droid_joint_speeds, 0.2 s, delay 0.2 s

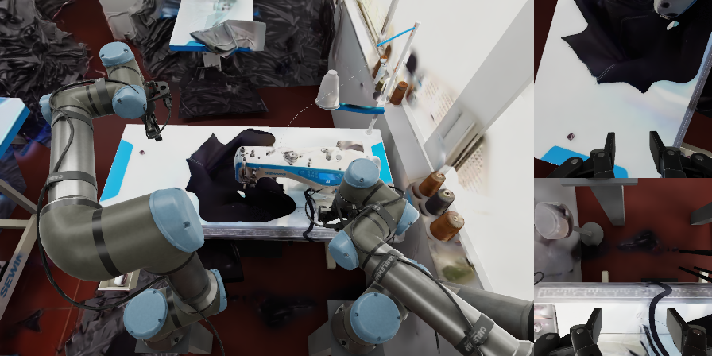R joints -49 -57 -135 -77 88 -139, 282 -236 177, 0 0 -100, 0 100 0, 71. L joints -68 -94 -91 -84 87 91, 541 359 296, 3 -6 -100, -93 -36 0, 41. Camera -128 -1 1083, 54 -1 -84, 1 -100 2

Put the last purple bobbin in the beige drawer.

[-0.66, -0.09, 0.10, -0.01, 0.01, -0.66, 0.02, 0.14, -0.47, 0.14, 0.35, 0.06, 0.25, 0.53]
